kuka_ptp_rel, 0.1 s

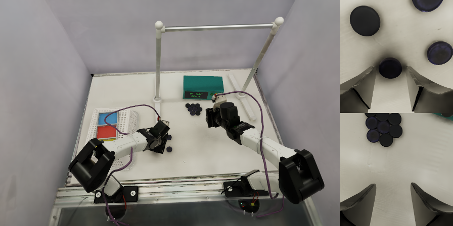R joints 22 75 39 0 4 3, 339 -179 113, 77 24 -59, 30 -96 0, 50. L joints -44 90 46 -26 -9 -23, 218 114 20, 34 -12 -93, -33 -94 0, 40. Camera -112 48 926, 52 -1 -86, -4 -100 -1

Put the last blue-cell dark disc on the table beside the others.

R: GRIP(50.3)
L: PTP_REL {A1 -0.06, A2 -0.87, A3 1.00, A4 -1.92, A5 -0.02, A6 -0.05}
L: GRIP(41.8)
